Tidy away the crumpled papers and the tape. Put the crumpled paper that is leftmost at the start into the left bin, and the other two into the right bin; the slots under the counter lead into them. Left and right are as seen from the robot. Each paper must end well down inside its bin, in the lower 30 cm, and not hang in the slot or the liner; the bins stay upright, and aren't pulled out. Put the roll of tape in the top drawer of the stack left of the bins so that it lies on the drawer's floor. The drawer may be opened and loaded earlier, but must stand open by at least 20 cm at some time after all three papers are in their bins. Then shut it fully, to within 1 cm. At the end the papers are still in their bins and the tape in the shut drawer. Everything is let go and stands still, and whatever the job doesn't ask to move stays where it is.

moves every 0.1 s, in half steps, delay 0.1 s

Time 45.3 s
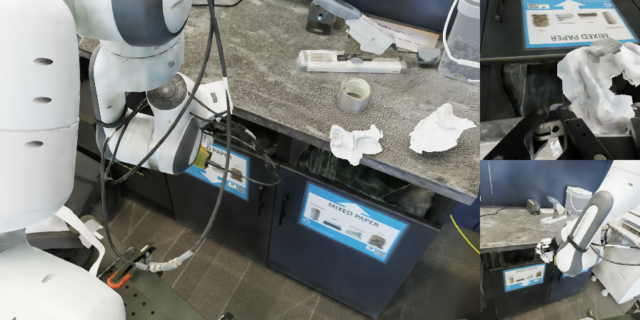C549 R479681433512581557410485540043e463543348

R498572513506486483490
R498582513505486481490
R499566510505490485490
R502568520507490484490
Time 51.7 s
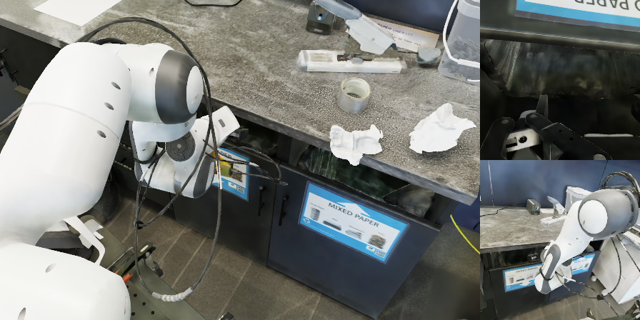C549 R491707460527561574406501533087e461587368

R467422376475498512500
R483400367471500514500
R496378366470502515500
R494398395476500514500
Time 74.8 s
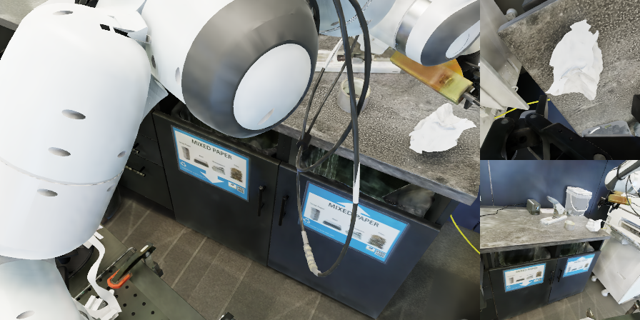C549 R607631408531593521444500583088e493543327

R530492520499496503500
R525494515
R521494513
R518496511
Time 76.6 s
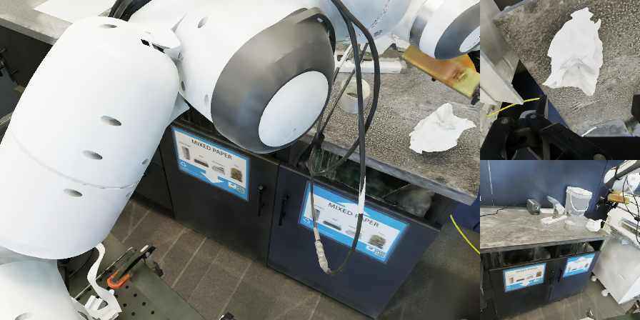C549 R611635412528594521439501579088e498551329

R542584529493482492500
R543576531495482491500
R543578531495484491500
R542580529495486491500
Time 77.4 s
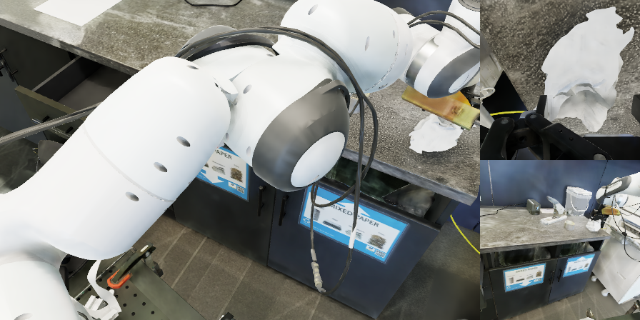C549 R617660417527594521429505570088e506573334

R522570515500498493500
R521580516500498493500
R517570513501498495500
R516576516501500495500
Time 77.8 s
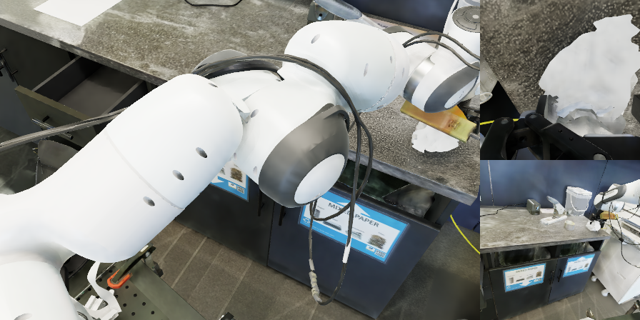C549 R619669417527594520429505570088e508581335

R513582518
R509570516
R505562509
R500552504498500497460
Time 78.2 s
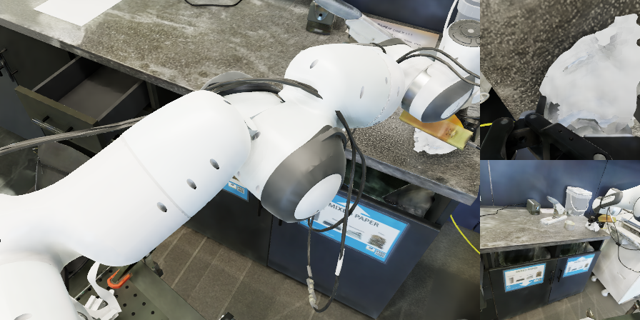C549 R621674419528593522429505570088e509589336

R498540501496500498460
R496540498496500498460
R497546490495500499460
R498550485495500499460
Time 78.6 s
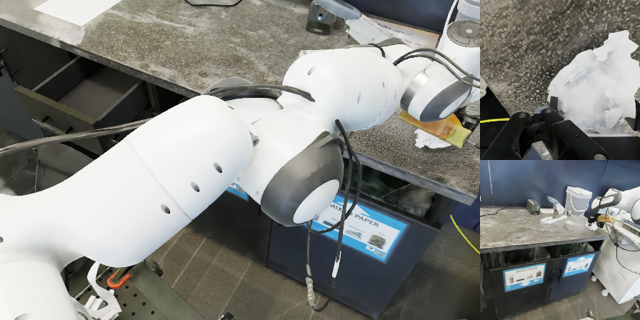C549 R621672422529593524428504570061e509591336

R499554482493500500460
R499552482493500500460
R499552482493500500460
R499552482493500500490
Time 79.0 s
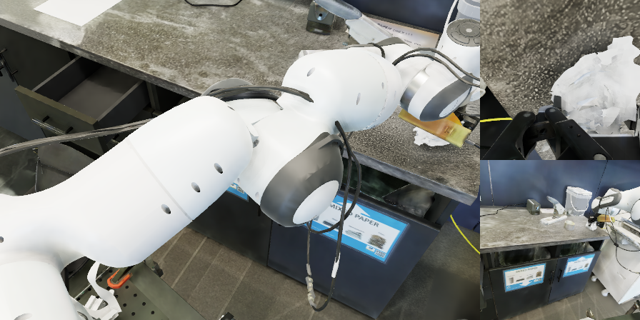C549 R621672422528593524428504570061e509591336

R499552482495500499490
R499552482494500497490
R499552482494500497490
R498522480494500497490
R498492480494500497490
R489462474494500497490
R479430468494500497490
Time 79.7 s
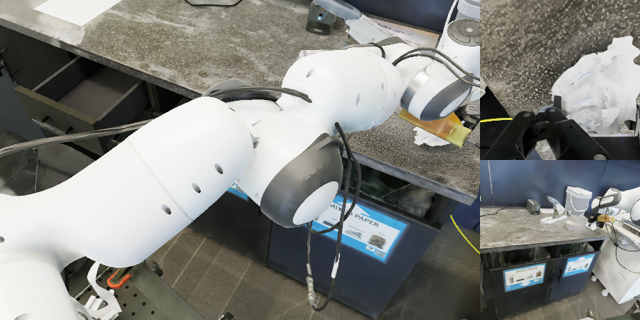C549 R621672421528593523428504570061e508588336

R461404456495500499490
R440388445493500500490
R423386431493500500490
R409390423493500500490
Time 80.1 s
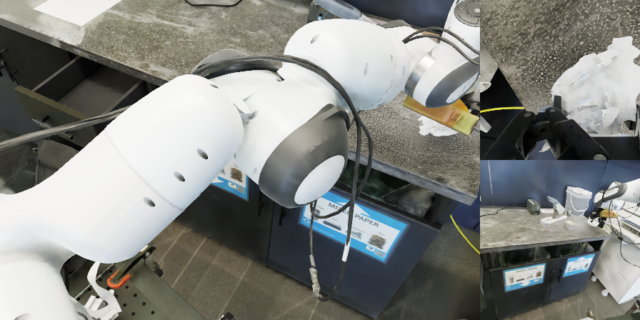C549 R619658419529593524428505569061e506574334

R420424431493502500490
R435458440493502500490
R454486453
R470502464
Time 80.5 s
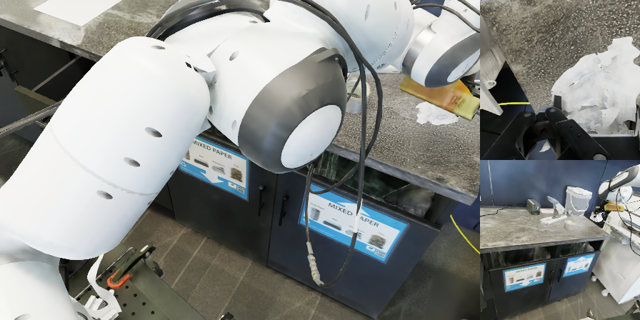C549 R611648414528593522428505569060e502558331

R481504472
R487500478
R485502479
R481510483
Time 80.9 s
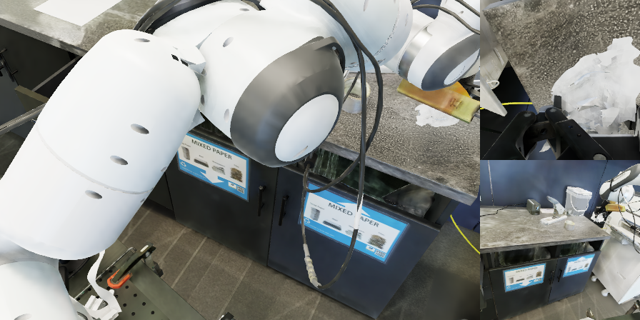C549 R611646412530593522428507569060e500555330

R481518488
R487520494
R495516499
R500510500
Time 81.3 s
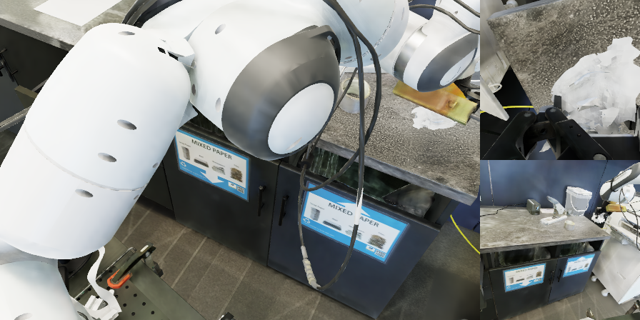C549 R608648410530593520429507570060e499552330

R504504502
R505500504
R505500504
R505500504
R505500504
R505500504
R505500504
R505500504
R505500504
R505500504
R504502502
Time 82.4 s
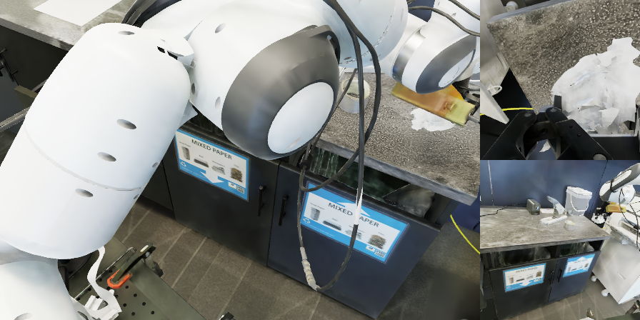C549 R608648410530593520429507570060e499552330

R504504502
R501504502
R501504502
hold
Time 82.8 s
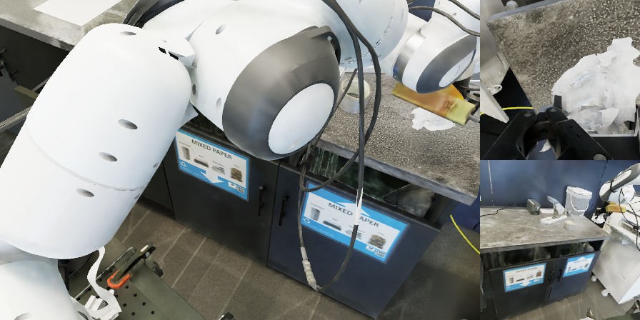C549 R609648410530593520429507570060e499553330

hold
hold
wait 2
R471500487503500498490
R444502475505500497490
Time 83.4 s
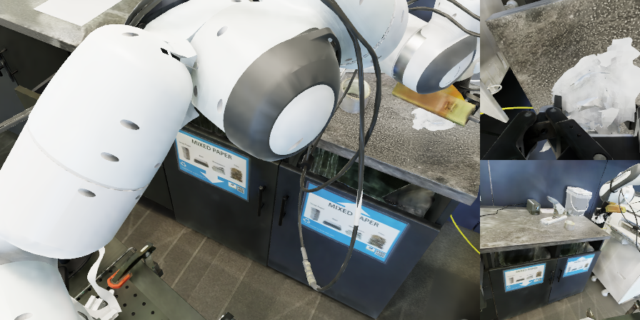C549 R609648411530593521429508570060e499552330

R418504462509502495490
R417498460508502498490
R400492451508502498490
R392488445510502497490
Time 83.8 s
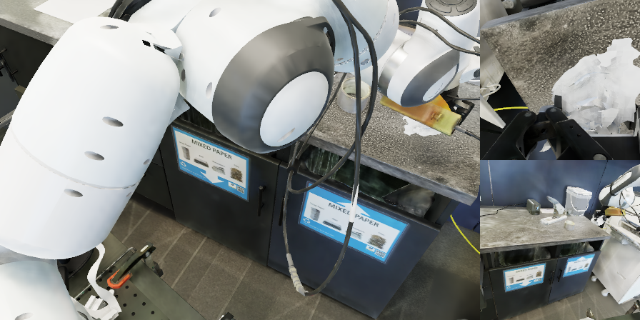C549 R603651409533591524429507570060e496547328

R380490440511502496490
R395490446508502498490
R391490443508504498490
R390488441510504497490
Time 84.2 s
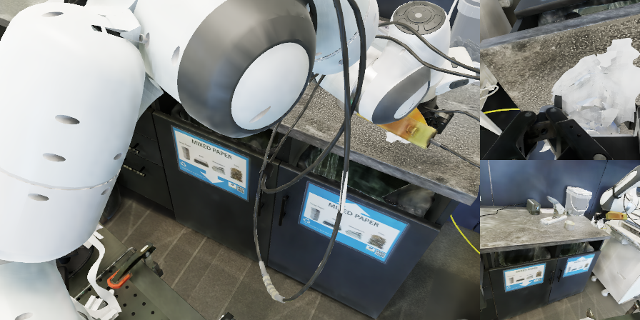C549 R592651404536589527430507571059e490539324

R382490439511504496490
R400490447508504498490
R397498446510504497490
R397504446510504494490
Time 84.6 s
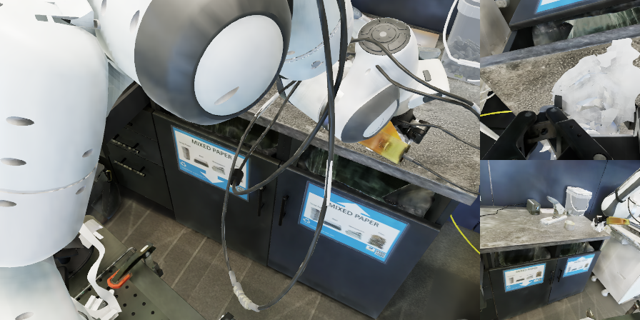C549 R581652399539587531430506571059e485533321

R389512444510504494490
R406508450508504498490
R414522455508504498490
R424532461510504497490
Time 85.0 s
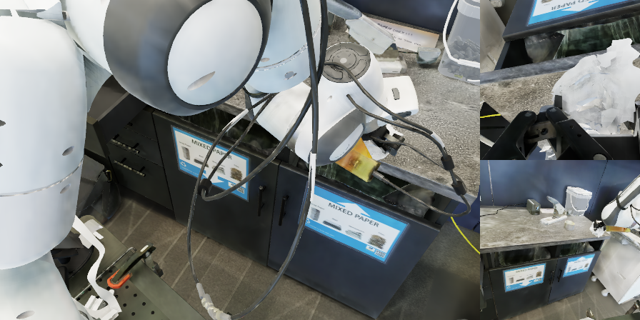C549 R570656395541585534430505571059e482531321

R422550464510504494490
R435542471509504495490
R447556480507504496490
R460566486507504496490
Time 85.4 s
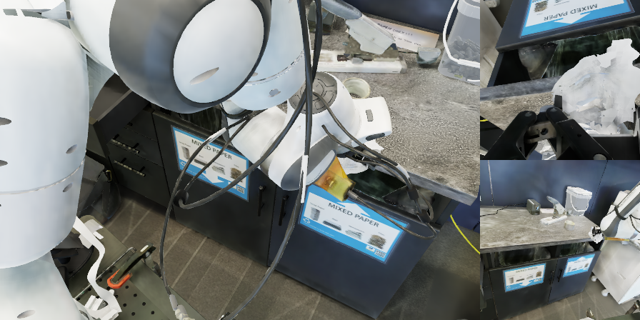C549 R561663393543582538430503572059e484533322

R465580492507504496490
R473566493505504497490
R476570495505504497490
R479572500505502497490
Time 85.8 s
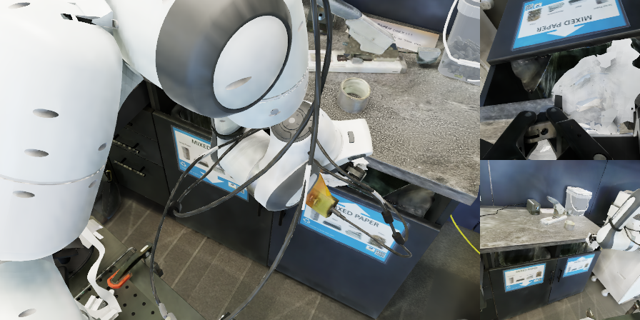C549 R557674392543581539430502571059e488539327

R481580504507502496490
R487564505507502496490
R488570507507502496490
R490574510507502496490
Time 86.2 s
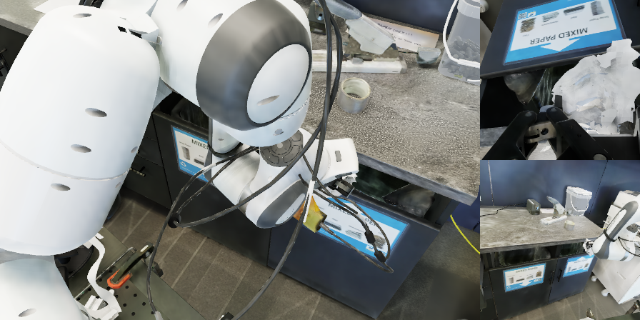C549 R554685393543580541430501571059e493548332

R488582511508502493490
R492564509506502494490
R498566520508502493490
R506568531511502491490
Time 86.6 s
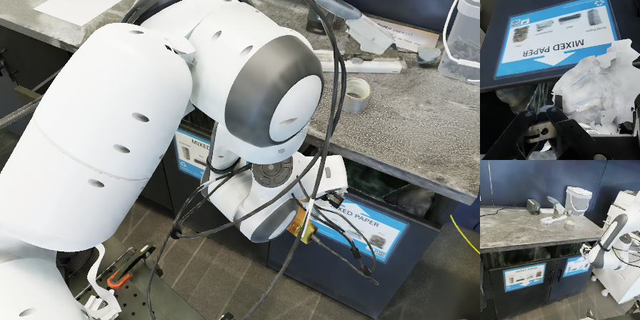C549 R552697394544579543429500571059e498559337

R513568539512502489490
R528558553515502487490
R544542564516502484490
R552526567516504484490
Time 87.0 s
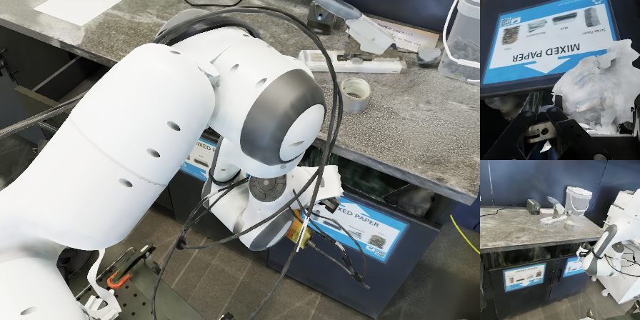C549 R554706401547575548429500570059e500571341

R560512572518504483490
R564502574518504483490
R559498565516504484490
R561502566517504481490
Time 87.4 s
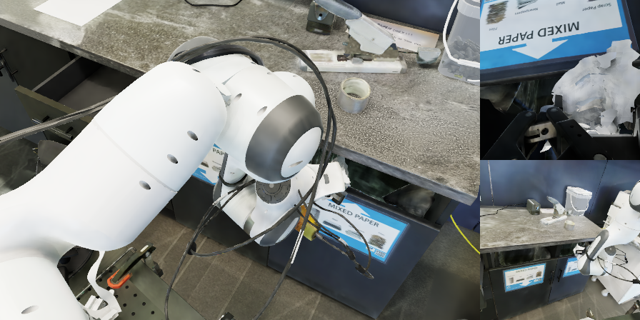C549 R562708412551568553428500570059e501582344

R562506568520504479490
R554508557518504483490
R556514557518506480490
R559518563518506480490
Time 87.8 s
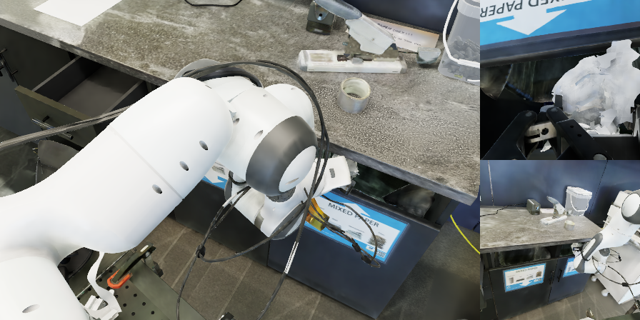C549 R569709421555560557428500570058e501592345

R550512550518506483490
R551516549516506484490
R551516544514506485490
R552514542514506485490
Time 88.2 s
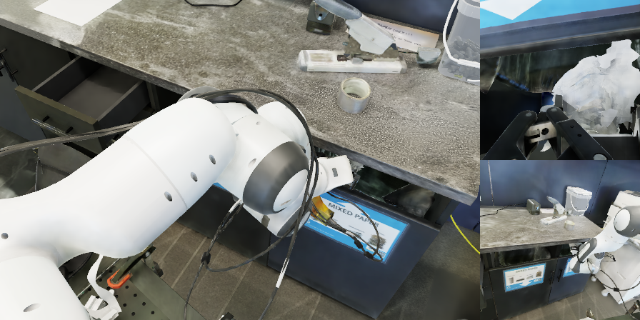C549 R575712429559553561428499569058e500604346

R540512530510506490490
R537512525508506491490
R534512522508506493490
R533510520506506494490
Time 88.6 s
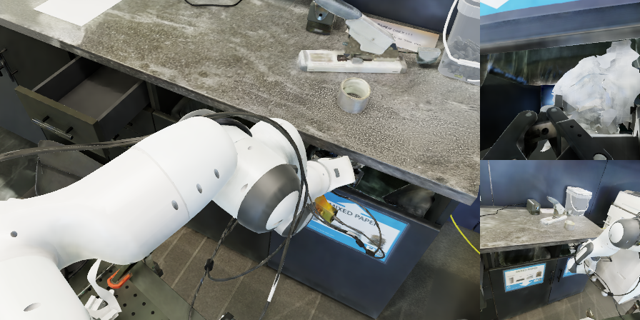C549 R578714434561547563428500570058e498614345

R531508517506506494490
R529508513506506494490
R528508512504506495490
R527508510504506495490
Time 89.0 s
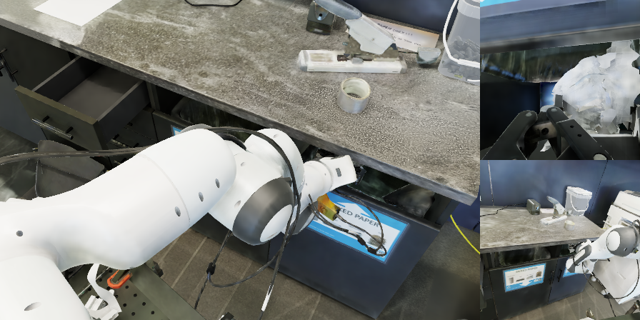C549 R581716437562545564428500570058e496621344

R525506511504506495490
R522504506502506496490
R519502501502506496490
R516500495
